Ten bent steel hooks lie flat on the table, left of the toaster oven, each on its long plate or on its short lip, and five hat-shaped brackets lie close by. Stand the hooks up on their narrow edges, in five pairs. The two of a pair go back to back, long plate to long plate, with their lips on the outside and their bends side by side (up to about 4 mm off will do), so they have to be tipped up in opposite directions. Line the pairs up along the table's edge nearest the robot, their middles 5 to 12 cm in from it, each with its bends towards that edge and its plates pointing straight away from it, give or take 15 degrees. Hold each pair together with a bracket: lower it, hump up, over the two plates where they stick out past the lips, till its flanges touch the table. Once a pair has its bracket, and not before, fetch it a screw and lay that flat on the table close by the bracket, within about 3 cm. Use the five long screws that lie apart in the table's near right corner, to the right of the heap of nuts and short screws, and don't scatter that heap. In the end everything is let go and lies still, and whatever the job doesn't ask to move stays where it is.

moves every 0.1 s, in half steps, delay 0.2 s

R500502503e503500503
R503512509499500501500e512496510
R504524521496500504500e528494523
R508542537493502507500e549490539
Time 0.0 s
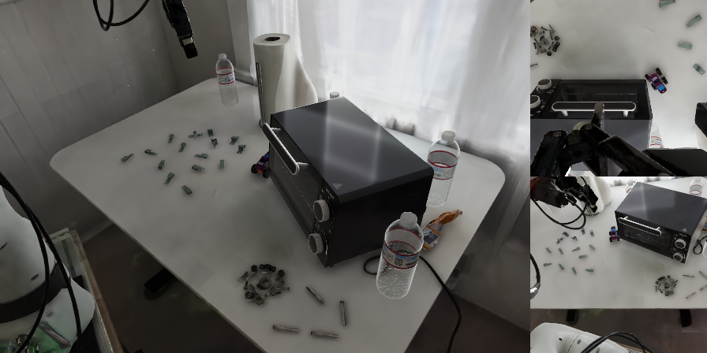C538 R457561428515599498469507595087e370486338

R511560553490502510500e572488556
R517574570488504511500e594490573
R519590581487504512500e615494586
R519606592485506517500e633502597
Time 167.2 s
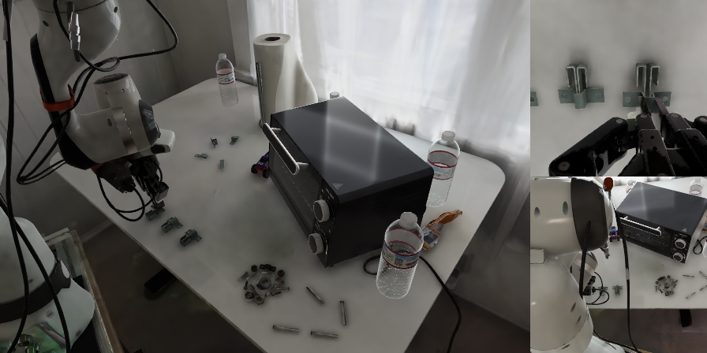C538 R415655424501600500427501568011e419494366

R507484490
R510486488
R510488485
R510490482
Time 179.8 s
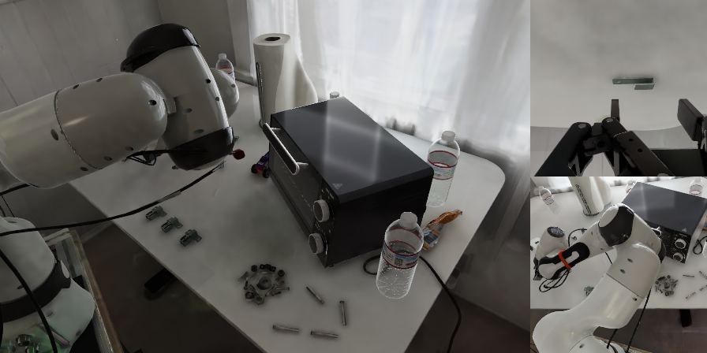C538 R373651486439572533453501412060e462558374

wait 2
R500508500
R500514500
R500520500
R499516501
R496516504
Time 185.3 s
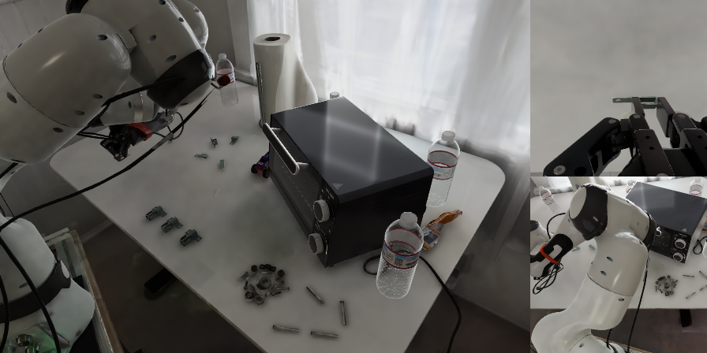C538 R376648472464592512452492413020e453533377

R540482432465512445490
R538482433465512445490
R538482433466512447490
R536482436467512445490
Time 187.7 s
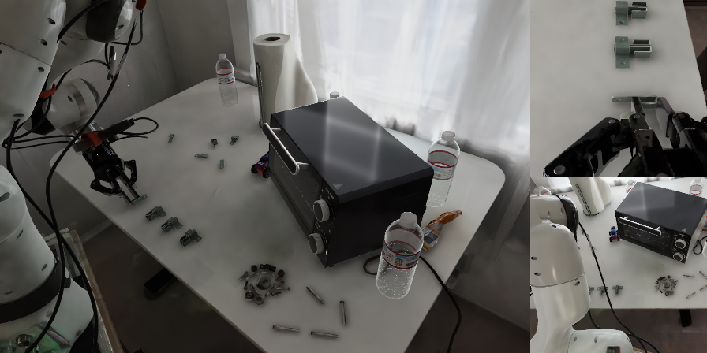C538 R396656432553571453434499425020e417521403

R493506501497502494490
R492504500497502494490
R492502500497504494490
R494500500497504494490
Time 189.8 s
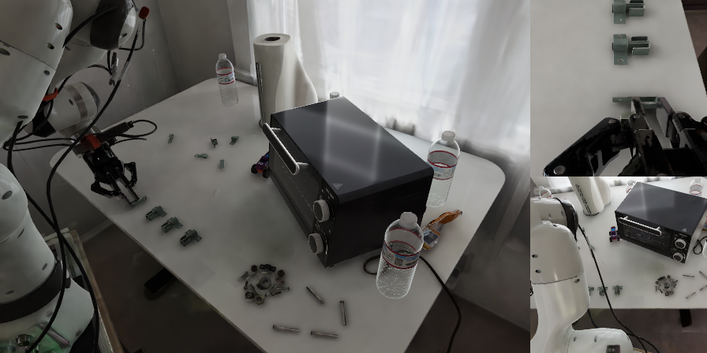C538 R395658432555568451433500426020e416525406

R501498499501500501531
R501498499501498501523
R499498499501498501514
R499498499500498500505
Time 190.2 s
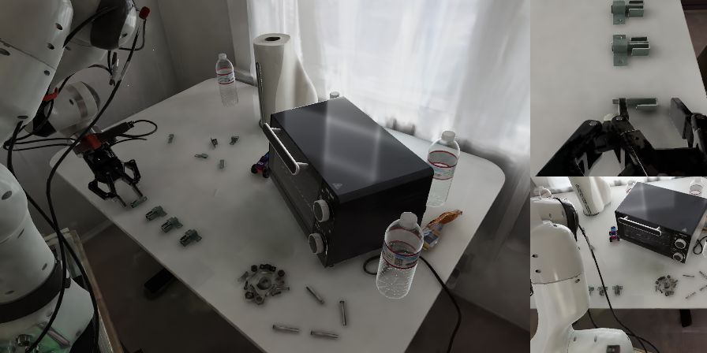C538 R395658432554568451433500426055e417525405

hold
hold
hold
hold
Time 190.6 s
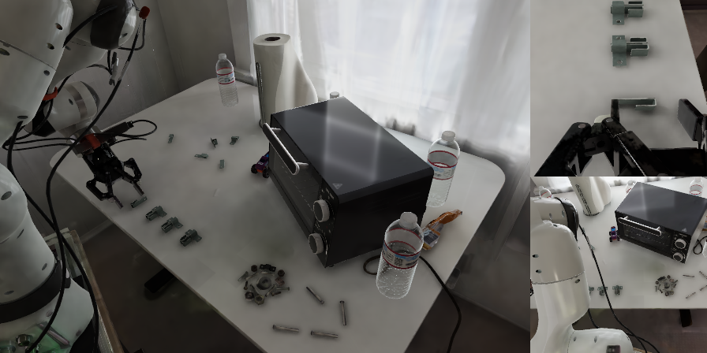C538 R395657431555568451433500426060e417524405

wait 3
R498498504
R497496506
R493486510
R487478512
R482466522500498506500
R481454532500498508500
R489452555501496518500
R498452574501494530500
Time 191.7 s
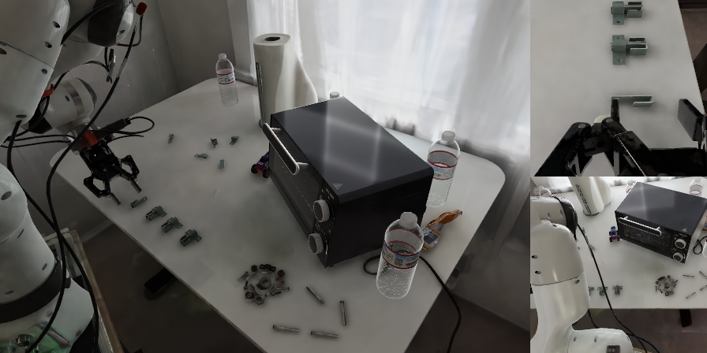C538 R393655433554569452434500425060e416522404

R509464588503492541500
R516474595506490550500
R520484597507488554500
R520490597507488554500
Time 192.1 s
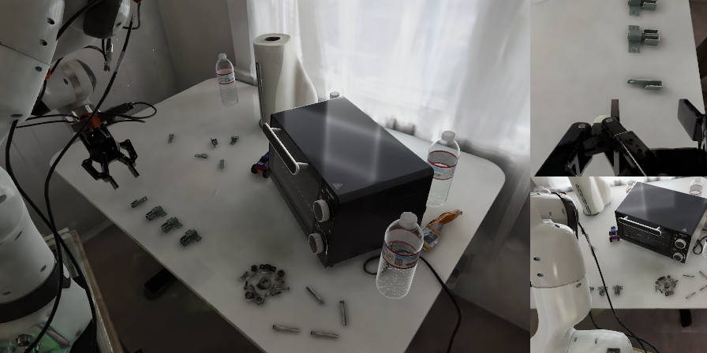C538 R392648443547577456438493422060e418519400

R517492597508486555500
R512494599508486555500
R507500601510484557500
R503504602511484555500
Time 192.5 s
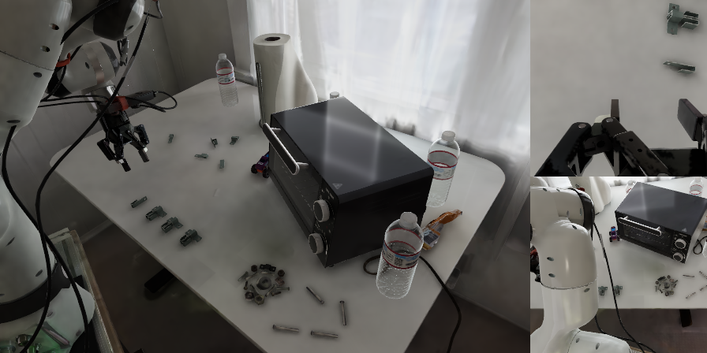C538 R397645458527590465449482416060e427518394

R503510602513484557500
R504514603513484557500
R506516605514484558500
R506516608517484558500
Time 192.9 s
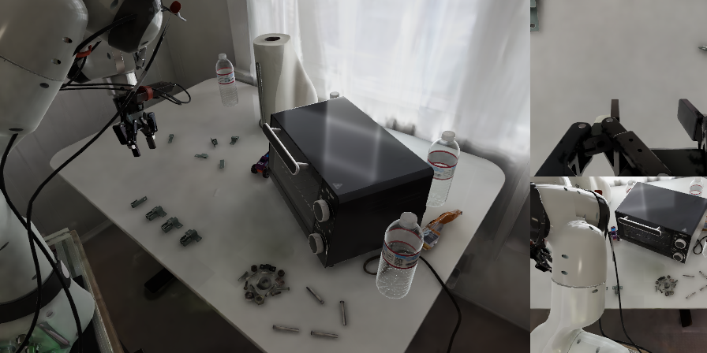C538 R398643470510596472461478410060e434521392

R506520608517484558500
R506522608518484557500
R507524609521484557500
R507526609521486557500e548636515
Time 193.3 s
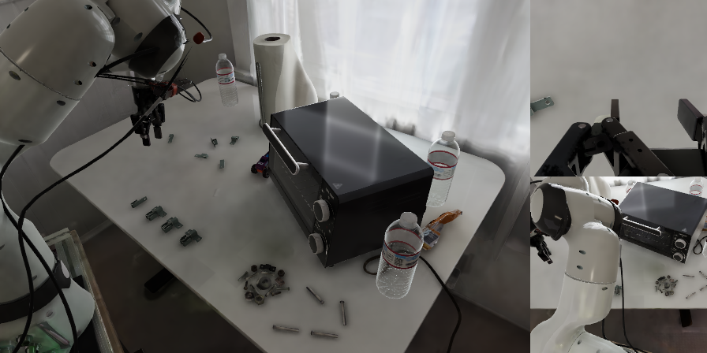C538 R401643485487597482478479405060e442532392

R509528608523486556500
R511532608524486557500
R512542599523486556500
R512548591520490550500
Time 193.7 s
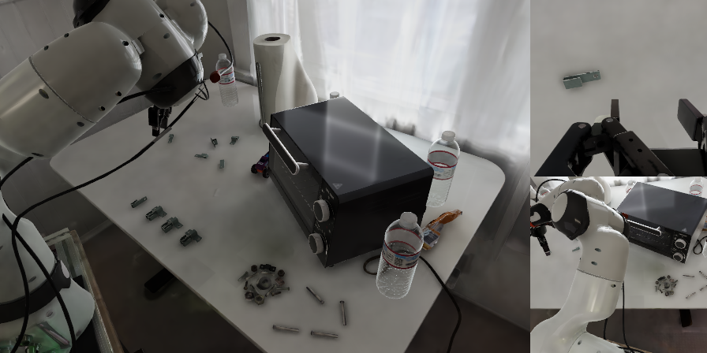C538 R402643498469595490491487401060e447543393

R509552577516492543500
R504556560512494533500
R500558544506496524500
R499556528502496520500
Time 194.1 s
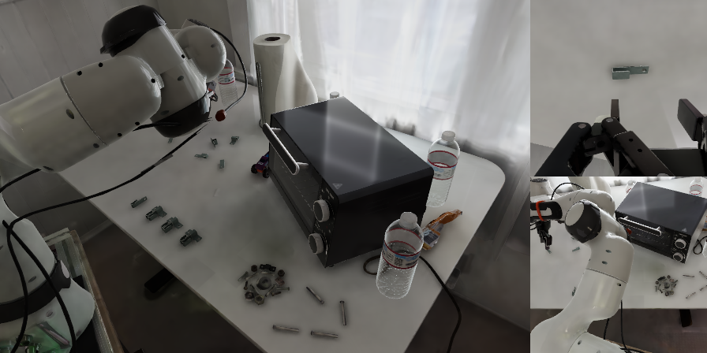C538 R405645510451587499499499400060e448557395

R500550517498498516500e474540528
R501544507496500510500e478526523
R507546502494500506500
R510546499494500503500
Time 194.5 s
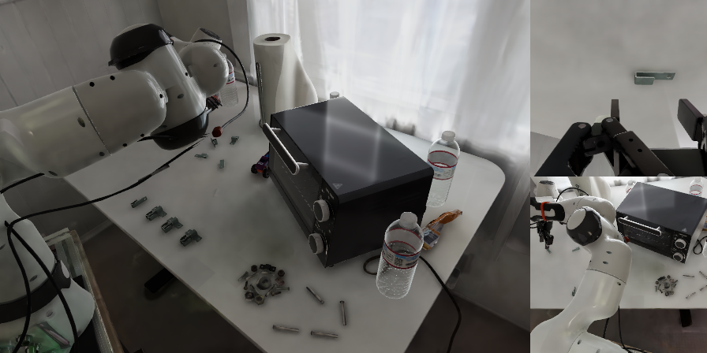C538 R404649515444583502501503400060e447564398

R511548497494502503500
R510550496494502503500
R510552496494502503500e483514517
R507548496494502503500e484512515
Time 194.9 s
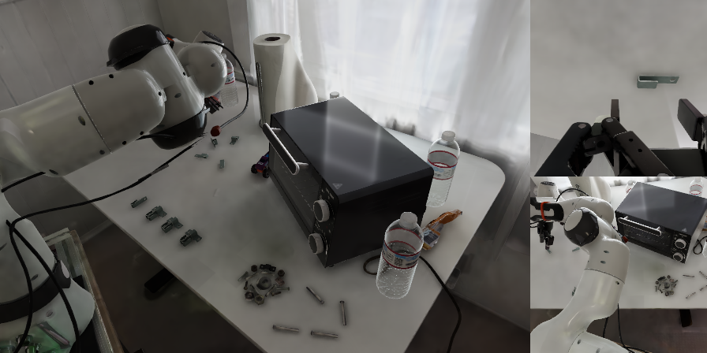C538 R404651516443582501502503400060e445564399

R509544497
R511536497
R513530496
R513530496
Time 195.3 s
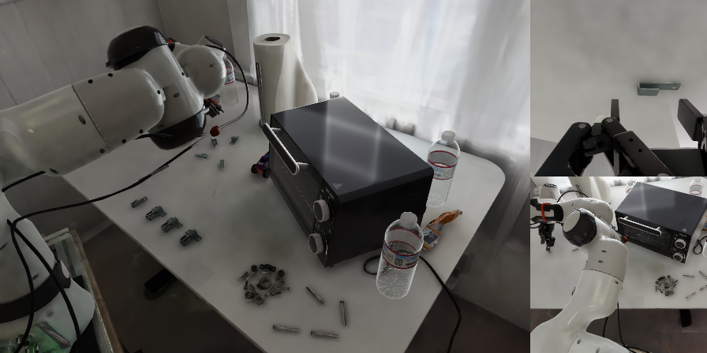C538 R403653516442581501501503400060e445565400

R513530493
R511528495
R507518496
R501508499
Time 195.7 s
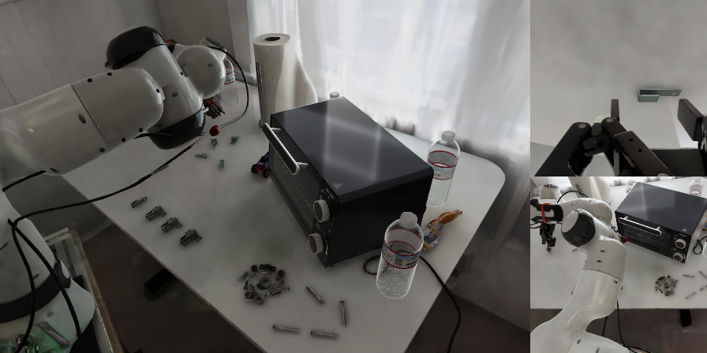C538 R404655515442581501501502400060e444565400

hold
R497500497
R496500496
R497502494
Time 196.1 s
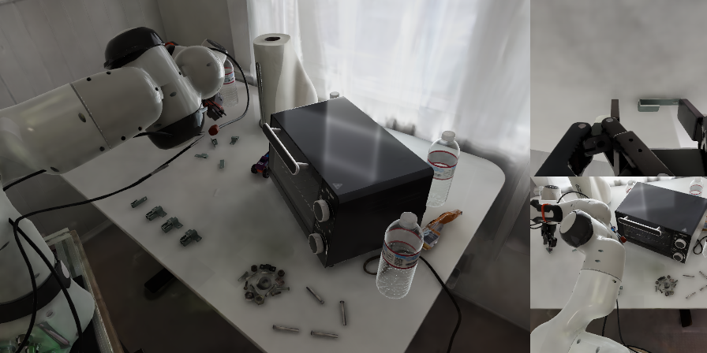C538 R405657516443582501501501400060e443566401

R497502494
R499500496
hold
hold
hold
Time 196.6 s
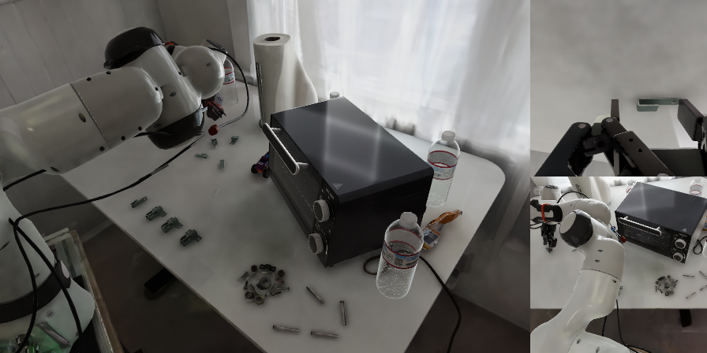C538 R405657515443582500501500400060e443566401

hold
R500500500501500501460
R500500500501500501460
R500500500501500501460
R500500500501500501460
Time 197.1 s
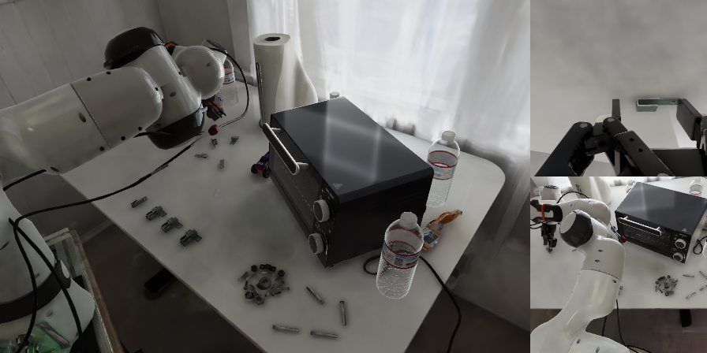C538 R405657515443582500501500400054e443566401

R500498500501500501461
R499498501501500501470
R499498501500500500479
R497498500500500500480
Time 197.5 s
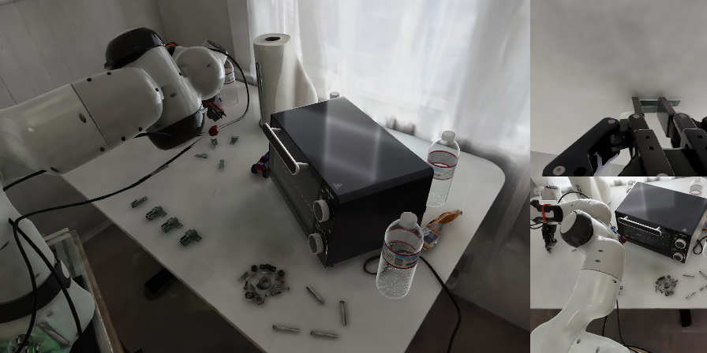C538 R405657515442582500501500400021e443566401

R499500501500500500480
R500500500500500500480
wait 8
R500494500
R500490500e497482503
R499472496499504499490e503468497
R500458492496506498490
R505448479490518498490
R504442463483530497490
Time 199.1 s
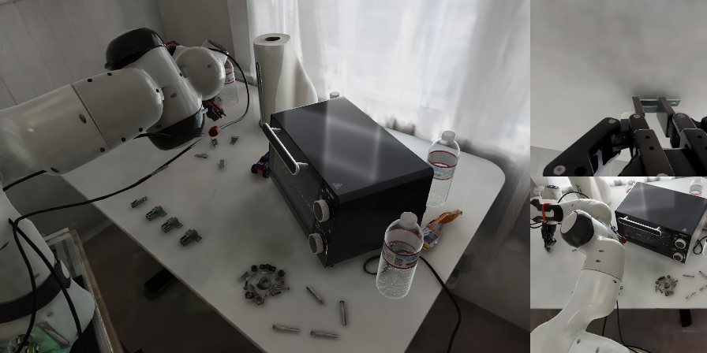C538 R404656515441581500500501400020e444565401

R504454449477542497490
R503468439473550498490
R500480431472554499490
R499488426470556501490
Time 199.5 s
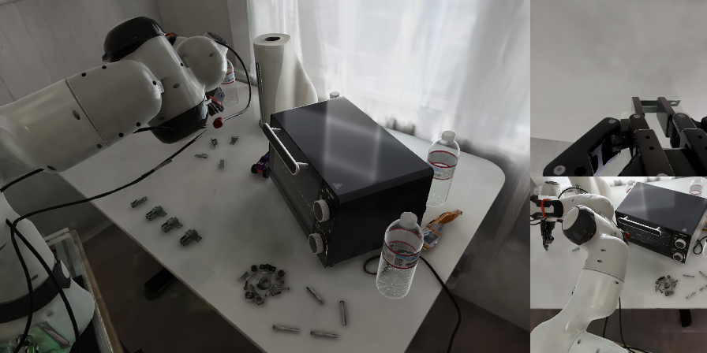C538 R405648513440580503485493401020e448560396

R500494425469556499490
R502496424469556499490
R503496425468556498490
R505494427468558498490
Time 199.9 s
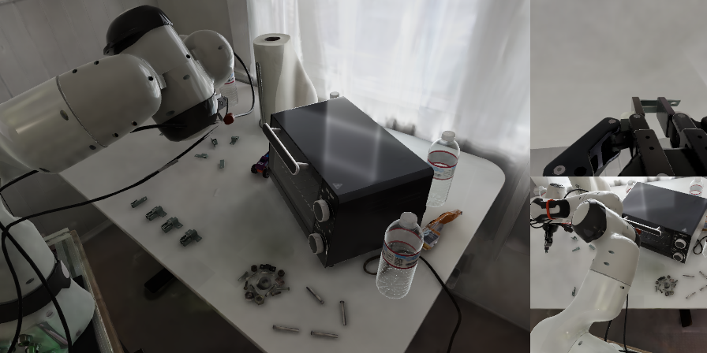C538 R405647507438578508465481408020e453554389

R506494428466558499490
R508494427467558501490e508422445
R509496425467556501490e507426446
R509496425467556501490
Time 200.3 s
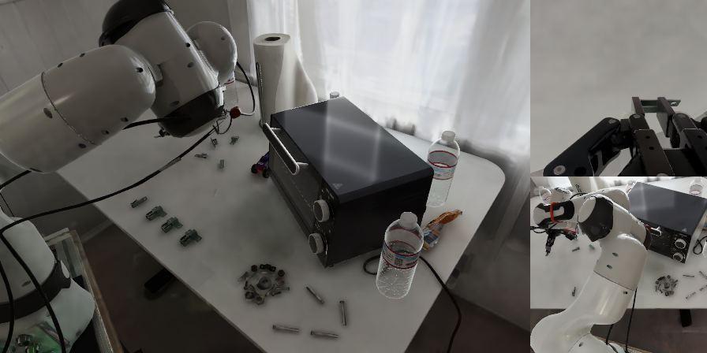C538 R405646498438577513442466426020e457548381

R508498427467556503490
R509498428467556503490
R509498428467556503490
R510498430466556505490
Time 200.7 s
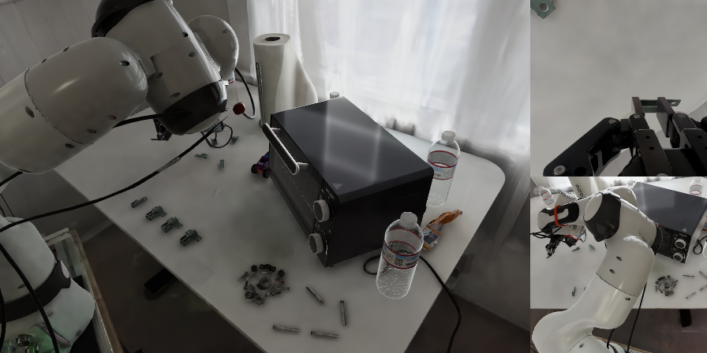C538 R405645491437576517430455445020e459543375

R512498428466556505490
R512500428466556505490
R512500428464556506490
R512502428464556506490
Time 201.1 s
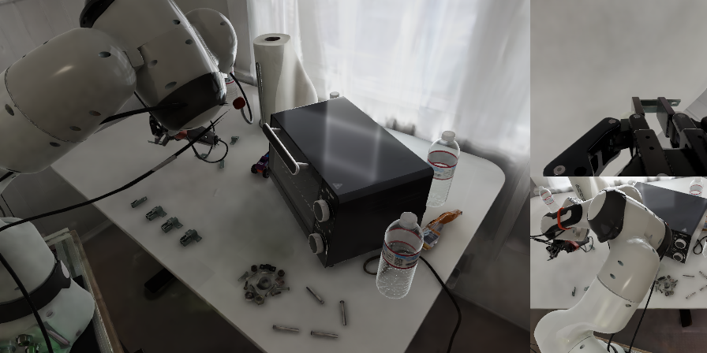C538 R405644483436574522423442473020e459537368

R512502428464556506490
R513504427464556506490
R513504427464554509490
R513504427463554510490e483446456
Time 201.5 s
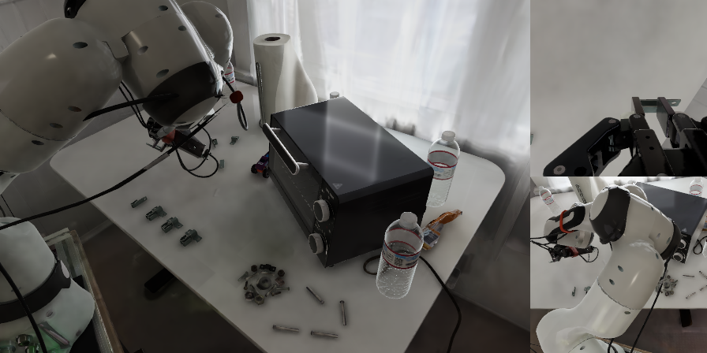C538 R406644477436572527424435498020e459533363

R512502428464554512490
R509500431464554512490
R507498432466554513490
R507498432464554515490
